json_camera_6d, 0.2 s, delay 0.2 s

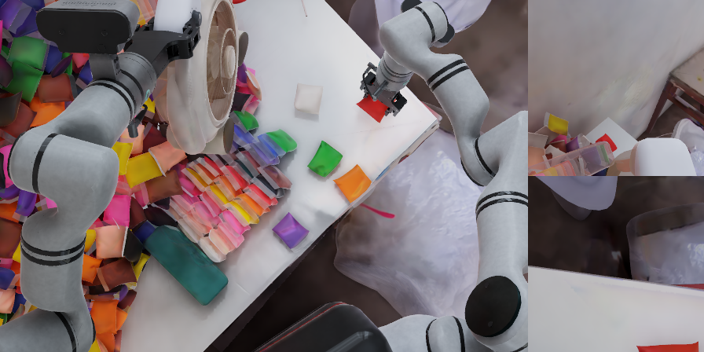R 217 -140 1239, 0 21 98, 76 64 -14, 45. L -120 -190 845, 20 -57 80, 98 8 -19, 45. Camera 1223, 0 -21 -98
{"right": {"position": [0.217, -0.140, 1.239], "rotation": [0.653, -0.741, 0.158, 0.757, 0.638, -0.139], "gripper": 0.045}, "left": {"position": [-0.120, -0.190, 0.845], "rotation": [-0.047, -0.821, -0.569, 0.978, 0.079, -0.193], "gripper": 0.045}}

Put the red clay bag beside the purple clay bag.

{"right": {"position": [0.172, -0.060, 1.197], "rotation": [0.305, -0.932, 0.197, 0.952, 0.297, -0.070], "gripper": 0.038}, "left": {"position": [-0.120, -0.190, 0.845], "rotation": [-0.045, -0.820, -0.571, 0.978, 0.079, -0.192], "gripper": 0.000}}
